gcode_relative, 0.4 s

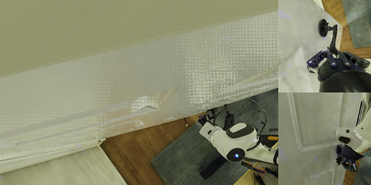R 550 225 97, 44 -20 -87, -78 39 -48, 23. Camera 715 532 1284, 14 -12 -98, -65 -76 0

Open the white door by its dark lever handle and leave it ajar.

G91 G1 X6.3 Y-3.2 Z1.7 A-0.1 B-0.3 C0.7 S46.2
